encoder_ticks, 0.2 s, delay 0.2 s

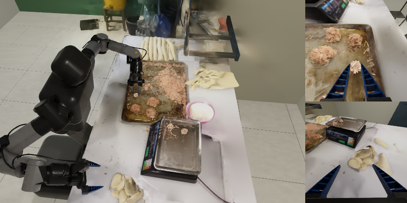R joints 51 -45 -71 -130 65 -65 51, 243 -416 157, 75 30 -59, 38 -93 1, 101. L joints -7 80 -11 -102 -52 -67 -6, 308 242 31, 8 -76 -64, -99 -10 0, 31. Camera 535 -795 1155, -7 66 -75, 99 10 0
2625,1535,1242,567,2782,1314,2626,101,1967,2960,1928,888,1460,1281,1984,31

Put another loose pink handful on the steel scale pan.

2625,1535,1242,567,2782,1314,2626,101,1986,3015,1987,858,1509,1267,1954,29
